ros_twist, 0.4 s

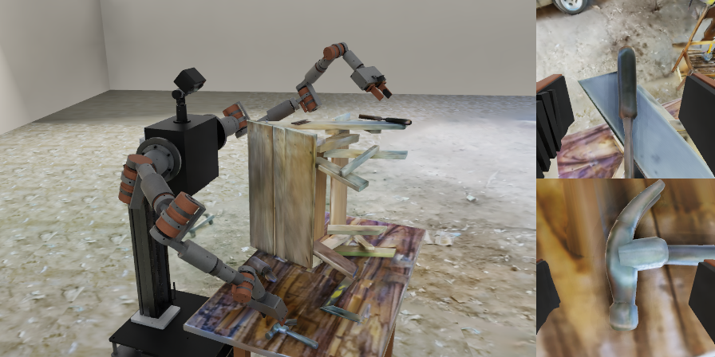R 490 -375 75, 15 47 -87, 96 -29 1, 71. L 725 335 745, 72 -31 -62, -39 -92 0, 58. Camera 946 -1676 1093, -32 88 -34, 94 34 0

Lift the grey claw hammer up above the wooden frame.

right_twist: {linear: {x: -0.001, y: -0.002, z: -0.001}, angular: {x: 0.00, y: 0.00, z: 0.00}}
right_gripper: {position: 0.072}
left_twist: {linear: {x: 0.000, y: 0.000, z: 0.000}, angular: {x: 0.00, y: 0.00, z: 0.00}}
left_gripper: {position: 0.057}
